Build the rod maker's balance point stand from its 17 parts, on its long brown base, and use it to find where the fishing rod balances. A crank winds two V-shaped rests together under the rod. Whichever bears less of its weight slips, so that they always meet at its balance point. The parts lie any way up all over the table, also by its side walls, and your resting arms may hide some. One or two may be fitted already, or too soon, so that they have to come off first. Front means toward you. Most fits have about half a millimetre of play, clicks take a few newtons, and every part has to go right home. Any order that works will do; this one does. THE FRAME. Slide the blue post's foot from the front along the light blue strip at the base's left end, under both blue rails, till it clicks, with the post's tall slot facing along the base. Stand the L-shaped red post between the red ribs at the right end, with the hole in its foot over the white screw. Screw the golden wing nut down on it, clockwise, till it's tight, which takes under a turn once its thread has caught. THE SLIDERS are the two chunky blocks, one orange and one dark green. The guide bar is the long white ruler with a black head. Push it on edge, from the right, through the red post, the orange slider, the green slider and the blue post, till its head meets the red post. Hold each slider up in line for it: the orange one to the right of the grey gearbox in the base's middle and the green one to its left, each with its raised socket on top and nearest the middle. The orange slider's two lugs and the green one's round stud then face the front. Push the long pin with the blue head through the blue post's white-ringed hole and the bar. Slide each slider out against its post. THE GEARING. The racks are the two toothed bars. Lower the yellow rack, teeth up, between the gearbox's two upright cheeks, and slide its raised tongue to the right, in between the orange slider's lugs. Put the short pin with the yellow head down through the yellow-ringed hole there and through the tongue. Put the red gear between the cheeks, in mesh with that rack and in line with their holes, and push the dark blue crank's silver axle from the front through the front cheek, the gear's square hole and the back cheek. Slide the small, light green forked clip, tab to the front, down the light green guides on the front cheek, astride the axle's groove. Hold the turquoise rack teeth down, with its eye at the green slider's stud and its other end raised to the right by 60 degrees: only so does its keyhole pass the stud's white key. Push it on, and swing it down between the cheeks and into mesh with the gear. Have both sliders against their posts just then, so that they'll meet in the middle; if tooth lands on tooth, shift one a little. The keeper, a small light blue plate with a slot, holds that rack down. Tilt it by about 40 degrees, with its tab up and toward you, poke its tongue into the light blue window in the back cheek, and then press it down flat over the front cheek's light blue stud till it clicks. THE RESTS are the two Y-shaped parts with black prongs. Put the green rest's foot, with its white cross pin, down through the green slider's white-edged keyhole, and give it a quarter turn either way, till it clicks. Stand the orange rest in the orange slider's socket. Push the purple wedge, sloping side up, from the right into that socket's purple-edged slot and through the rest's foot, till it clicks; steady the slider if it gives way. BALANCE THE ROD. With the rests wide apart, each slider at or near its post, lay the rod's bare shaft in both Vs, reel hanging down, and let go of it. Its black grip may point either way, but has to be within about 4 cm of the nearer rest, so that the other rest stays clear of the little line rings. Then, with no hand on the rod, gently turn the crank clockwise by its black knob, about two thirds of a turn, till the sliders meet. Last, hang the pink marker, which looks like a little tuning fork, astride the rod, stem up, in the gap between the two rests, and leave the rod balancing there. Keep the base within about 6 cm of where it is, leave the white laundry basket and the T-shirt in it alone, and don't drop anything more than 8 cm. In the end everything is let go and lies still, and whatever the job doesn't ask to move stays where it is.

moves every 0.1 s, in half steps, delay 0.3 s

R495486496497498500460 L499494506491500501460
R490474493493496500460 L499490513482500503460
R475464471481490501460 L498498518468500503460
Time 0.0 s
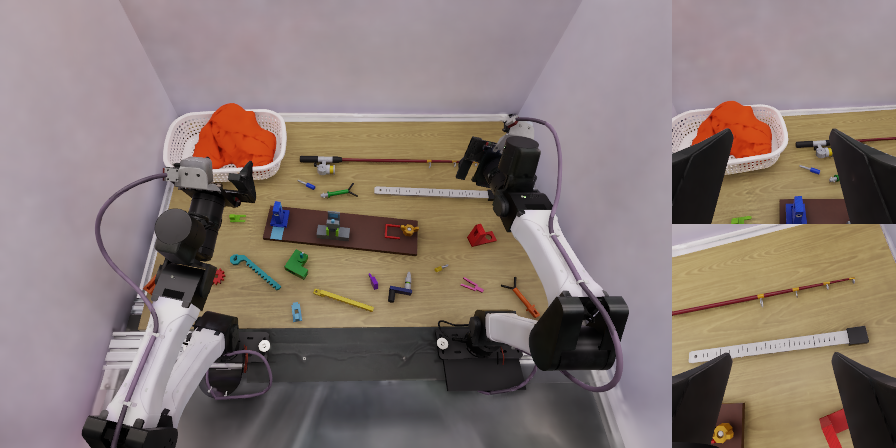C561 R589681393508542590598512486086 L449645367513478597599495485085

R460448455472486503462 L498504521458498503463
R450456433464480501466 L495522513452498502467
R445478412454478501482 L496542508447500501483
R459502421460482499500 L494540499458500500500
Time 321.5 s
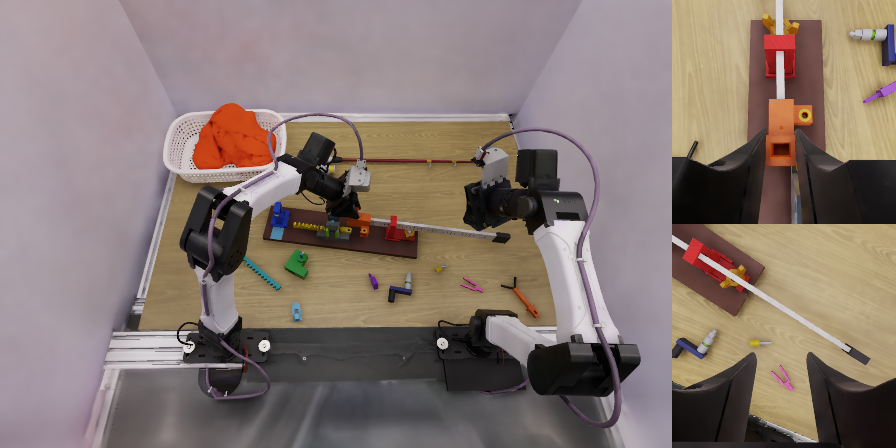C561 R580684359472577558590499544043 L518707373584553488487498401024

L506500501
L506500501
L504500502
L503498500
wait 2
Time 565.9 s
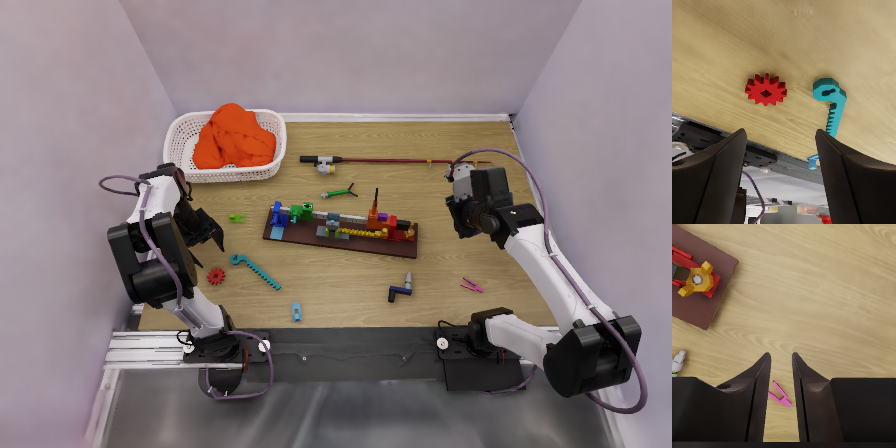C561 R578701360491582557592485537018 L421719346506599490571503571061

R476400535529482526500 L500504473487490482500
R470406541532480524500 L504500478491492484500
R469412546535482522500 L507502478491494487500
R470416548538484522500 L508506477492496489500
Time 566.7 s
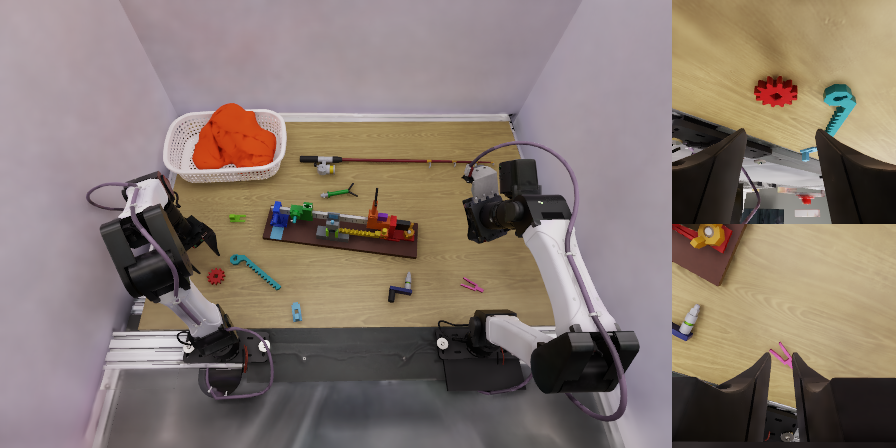C561 R583696352482588545592499539018 L419722344515598486563501577061

R470416561544486517500 L509512481493498490500
R469418566546486516500 L508506484494498492500
R467418568546486516500 L508502484497498492500
R468418569548486515500 L509502481495498493500
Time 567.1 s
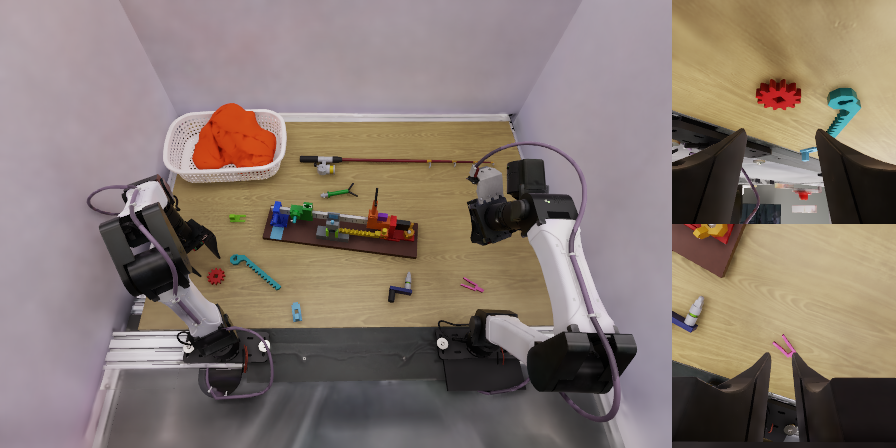C561 R584695350480588543592502539018 L419724343517597485562501578061

R469418571548486515500 L509502481494498492500
R473424569545488512500 L508500484495500493500
R478442562539490509500 L506498488497500495500
R484462553530494508500 L506498491
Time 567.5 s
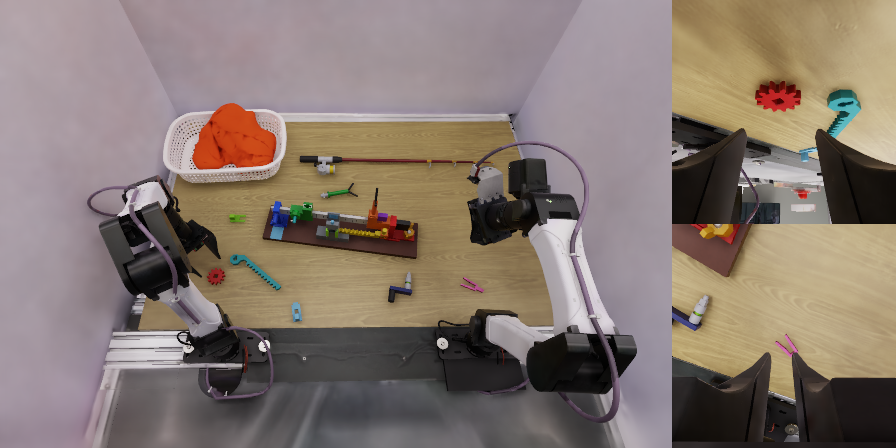C561 R583692351477586545591503541018 L419724342518597484561501579061

R490476544521496505500 L506498491
R496482535517498503500 L503498493
R500488527513500501500 L503498493
R502492520509500499500 L502498496
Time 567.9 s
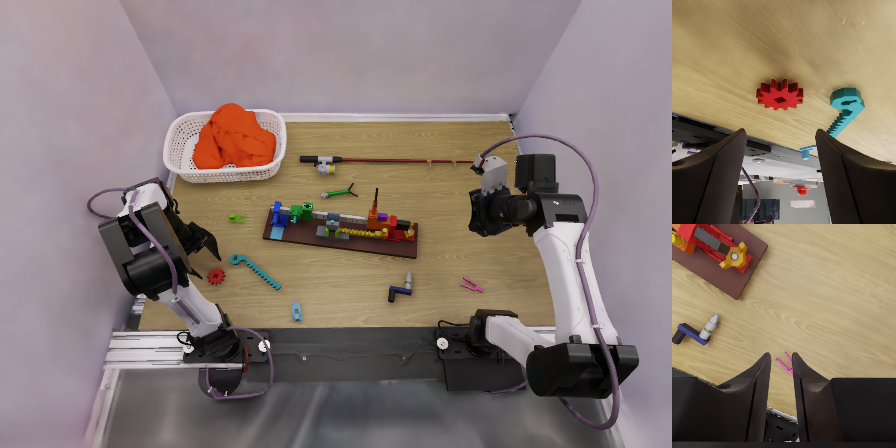C561 R580687355472580554590502544018 L420724341520597484561500579061

R502496513
R502500506
hold
R503502498
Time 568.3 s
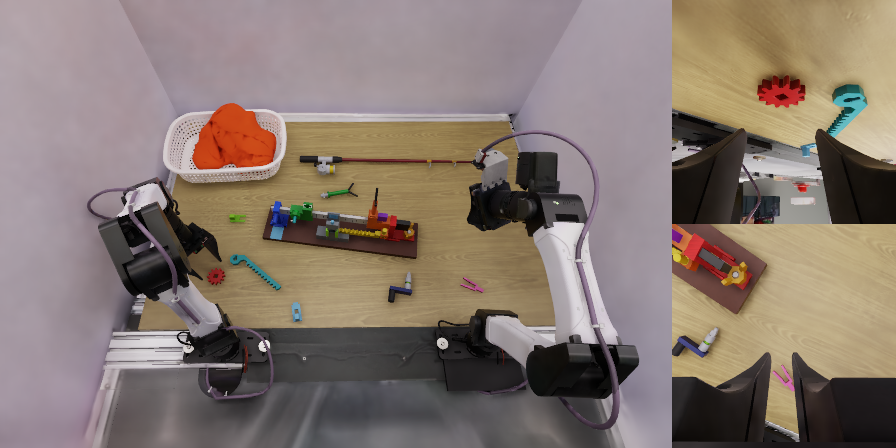C561 R580685358471576558589500545018 L420724341521596483561501579061

R503502498
R502502496
R502502496
R502502496
R503502498
R502502496
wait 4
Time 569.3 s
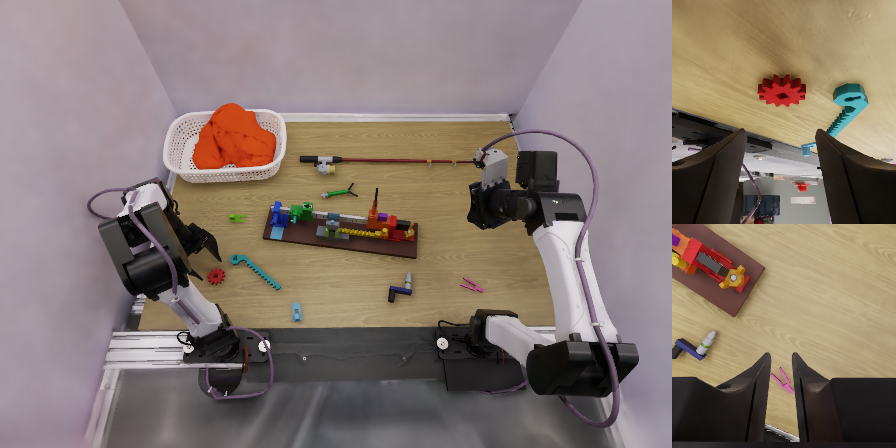C561 R580685359472576558590499544018 L420724340521596483561501579061

hold
L500518500
L500530500
L500534500
L499536506
L495534511507500503500
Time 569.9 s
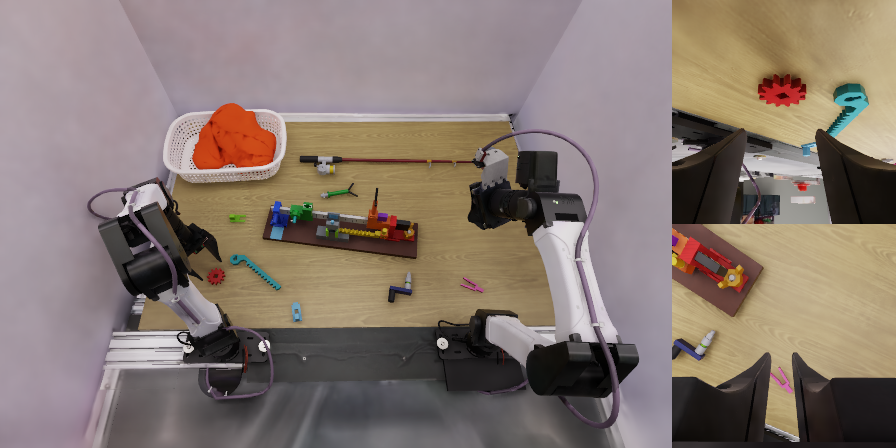C561 R580685359472576558590499544018 L421725340521596482561501579061

L495534511507500503500
L495532511507500503500
L496526512505500504500
L496524512505500504500
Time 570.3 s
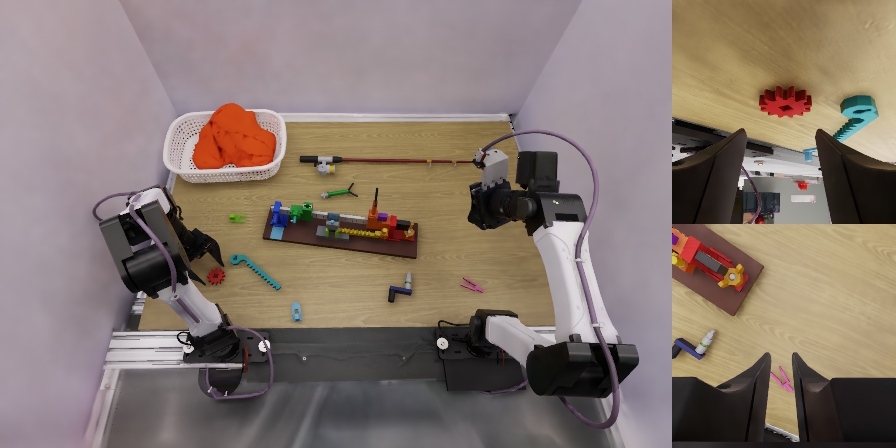C561 R580685359472576558590499544018 L421729339522596481562502579061

L496524512
L497526510
L496522508
L496516508
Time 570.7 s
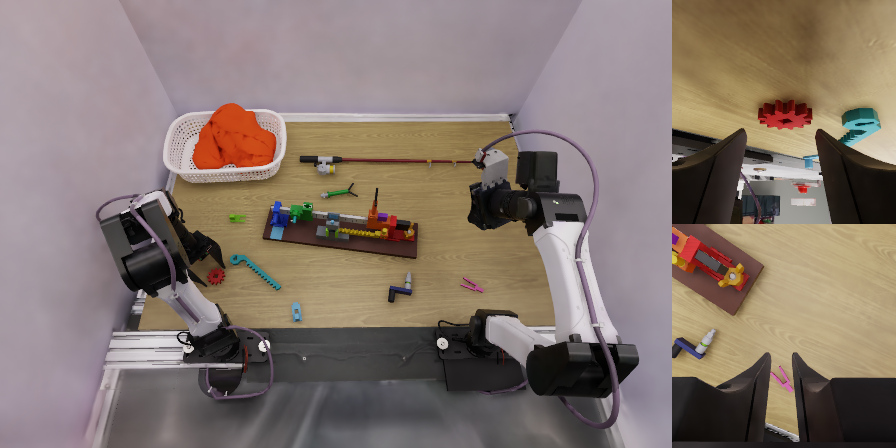C561 R580685359472577558590499544018 L421732339521596482562501579061

L495510511
L497510510
L496508508
L496508508
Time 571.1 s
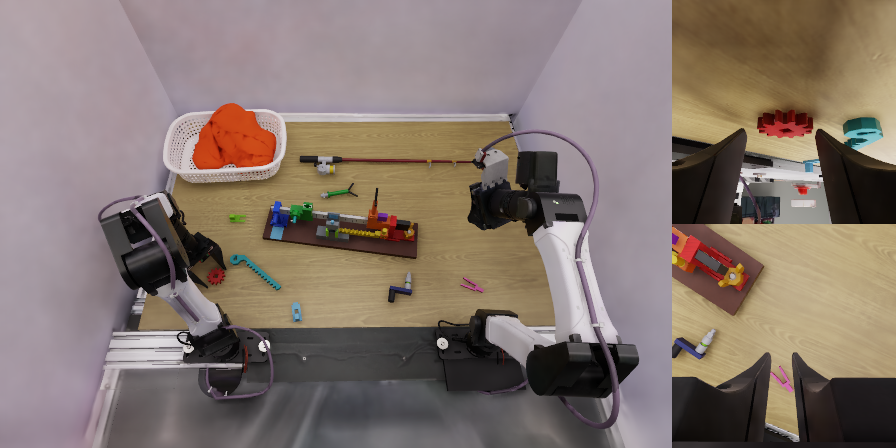C561 R580685359472577558590499544018 L421733339521596482562501579061

L497508507
L498506504
hold
hold
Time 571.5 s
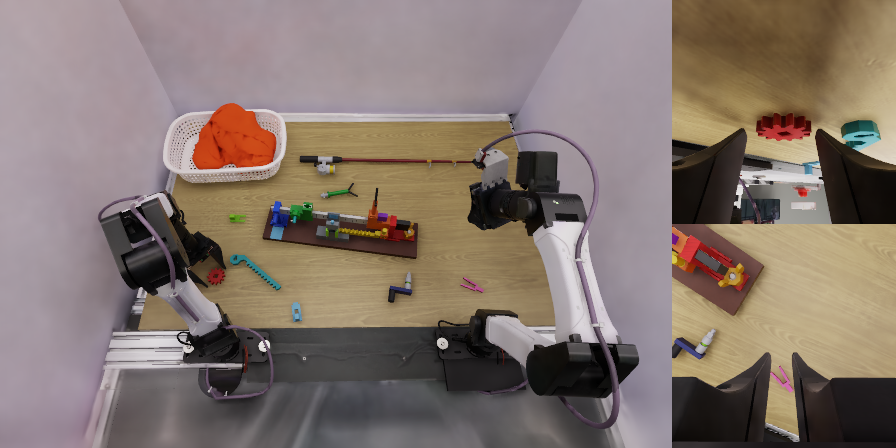C561 R580685359472577558590499544018 L421734339520596483562500579061

hold
hold
hold
L502498499500500500460
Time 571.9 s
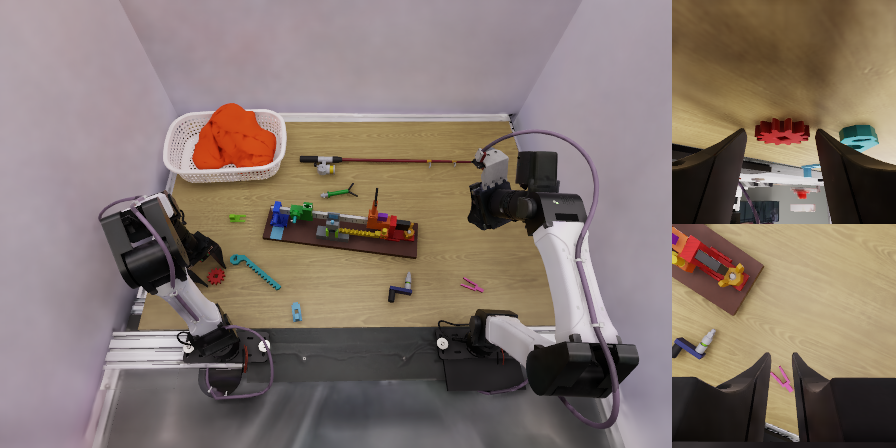C561 R580685359472577558590499544018 L421735340520597484561500579061

L502500499499500498460
L502500499499502498460
L500498500500502500460
L500498500500502500460
L500498500500502500460
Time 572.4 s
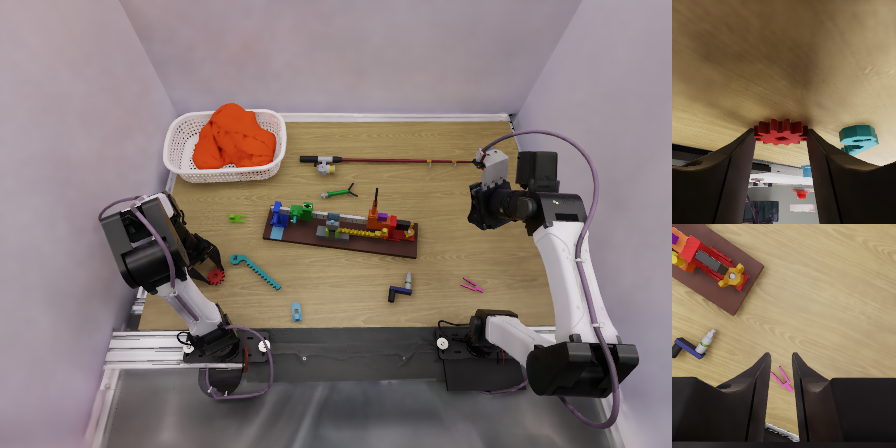C561 R580685359472577558590499544018 L421735340520597484561500579045

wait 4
L500490500
L500482500
L499476498
L497468500
L495470503
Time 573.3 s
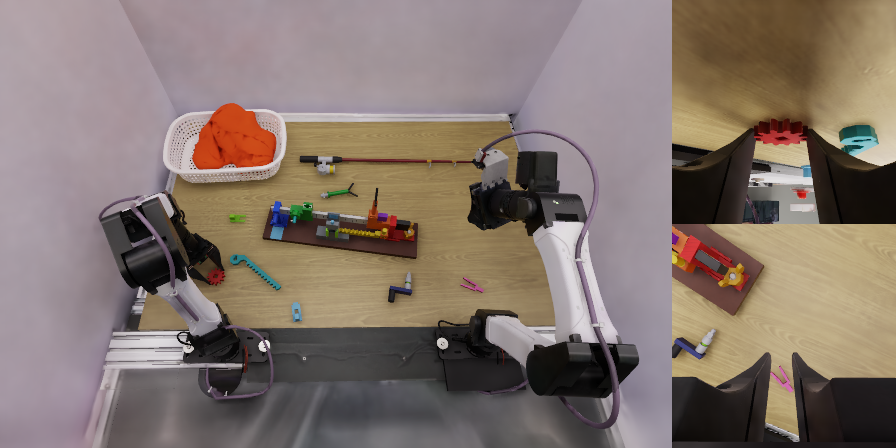C561 R580685359472577558590499544018 L421735340520596483561501579045

L495474506
L494478509506500501490
L494480509507500503490
L493480510507500503490
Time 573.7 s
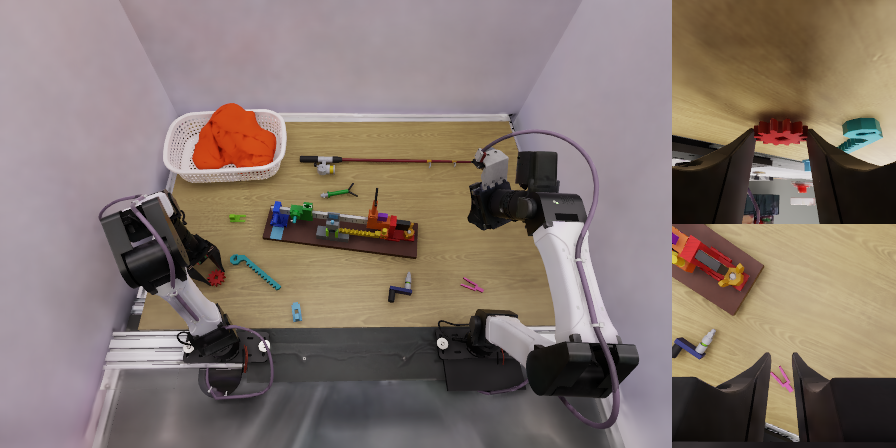C561 R580685359472577558590499544018 L422733339522596481561502579045

L493482510507500503490
L494484509507500503490
L496490505
L498496501
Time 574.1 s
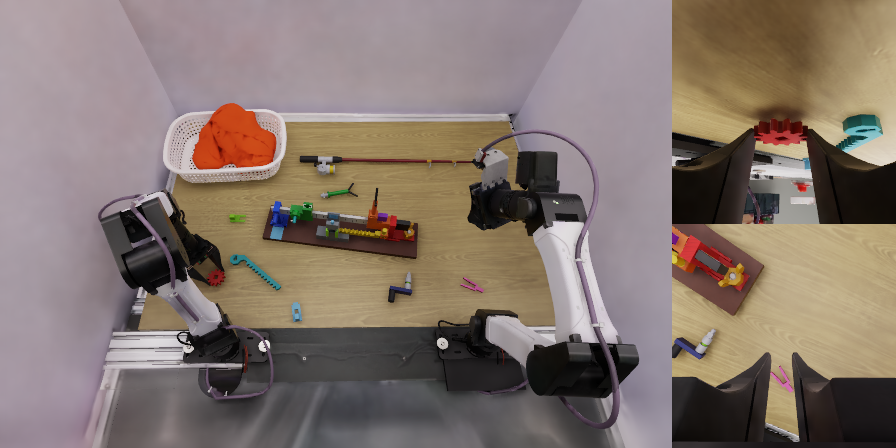C561 R580685359472577558590499544018 L421732339521596482561501579045

hold
hold
hold
hold
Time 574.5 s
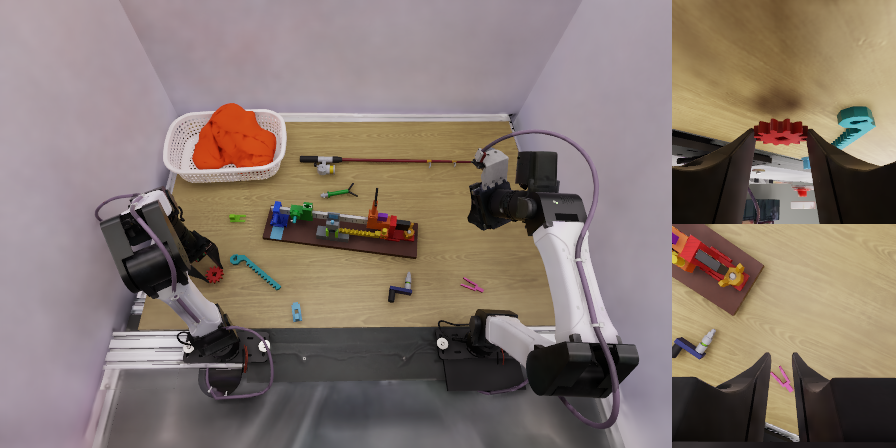C561 R580685359472577558590499544018 L421730340520597484562500579045

L501486504501502502490
L499468508
L499448523506514513490
L500434534512524521490
L507436541516534530490
L509446543518538532490
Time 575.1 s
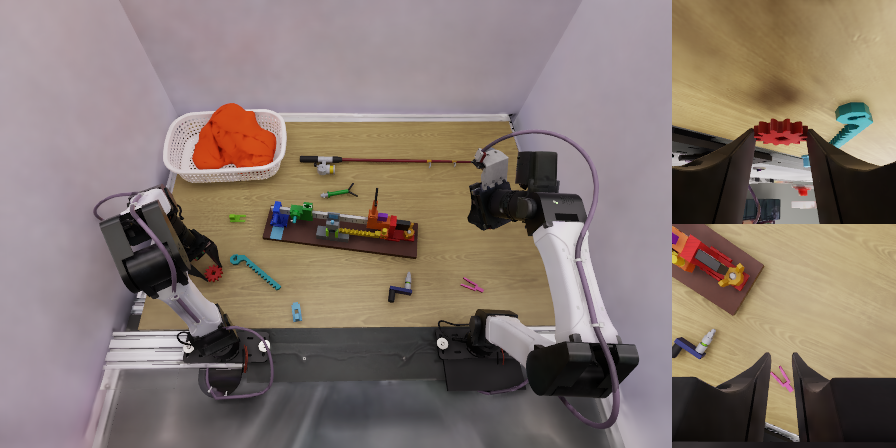C561 R580685359472577558590499544018 L420728341520597484562500578045

L509462543517536534490
L508470549520536535490
L511474556526534536490
L512472568531534537490
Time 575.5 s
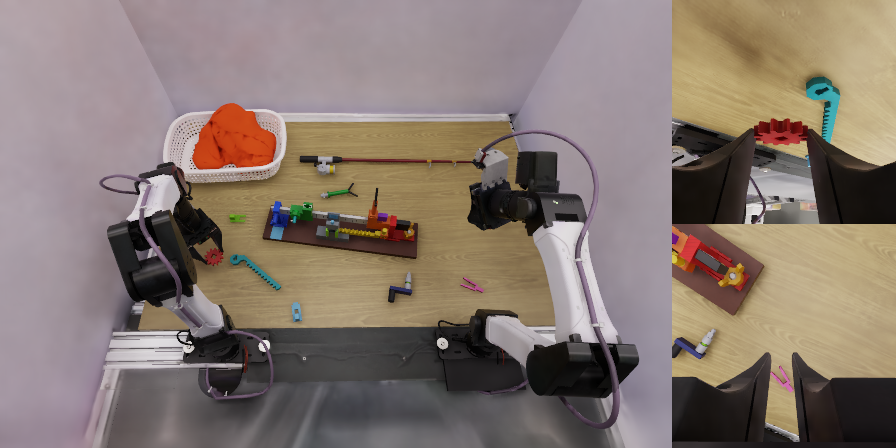C561 R580685359472577558590499544018 L423719349507600493575500567045

L517470579538534537490
L520468587543534536490
L528468591546532534490
L533464594549530531490
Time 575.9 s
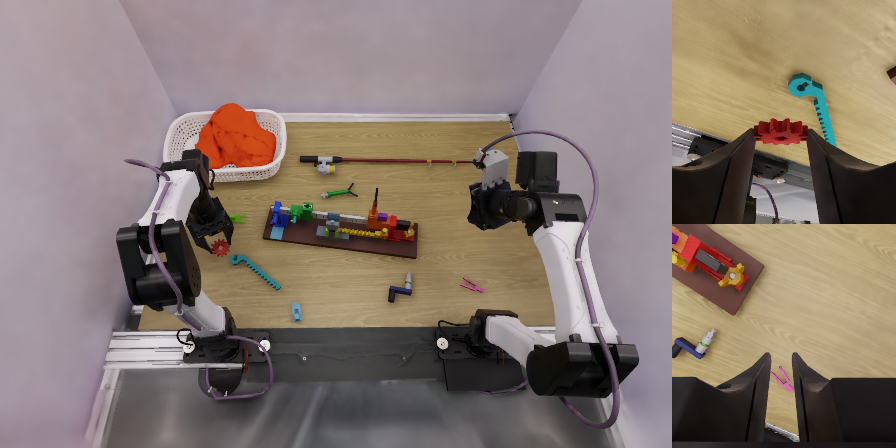C561 R580685359472577558590499544018 L429714355491600502587507548045

L541462596553528529490
L548458596556526527490
L533466577546518519490
L537466572544516517490
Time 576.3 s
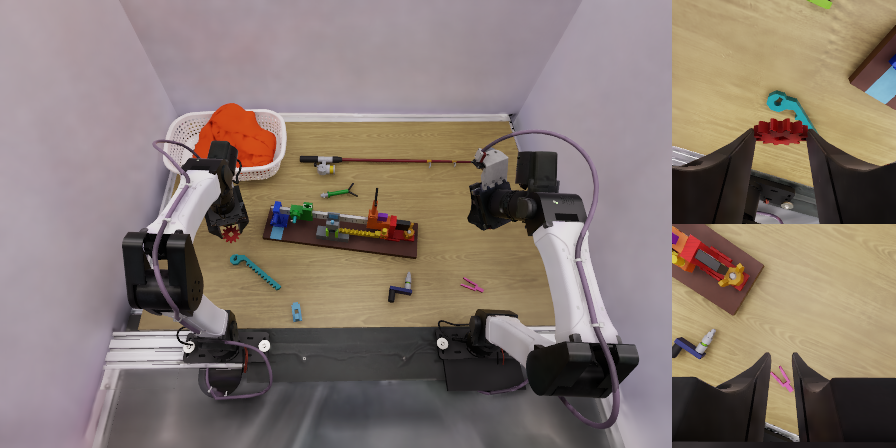C561 R580685359472577558590499544018 L436711363482596521594511531045

L542468569546514516490
L539472561542512514490
L555468559545516512490
L557468555547514511490
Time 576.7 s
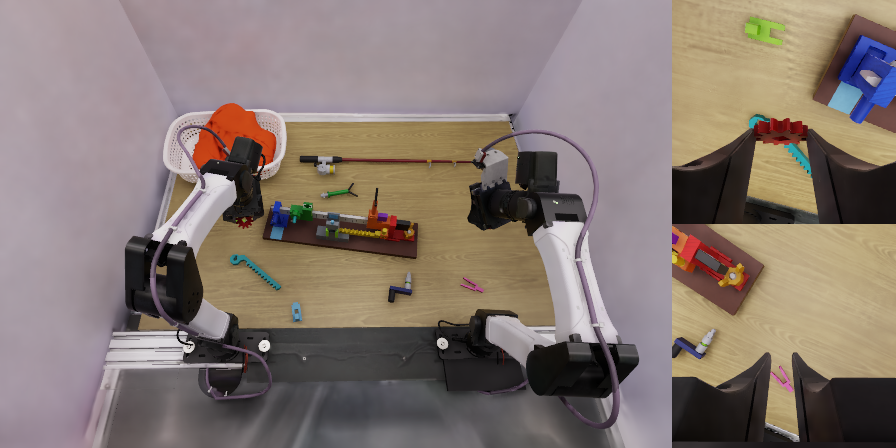C561 R580685359472577558590499544018 L444706371479589540597514521045

L553470551544512510490
L564468548546512506490
L568464547548512505490
L565464542547510504490
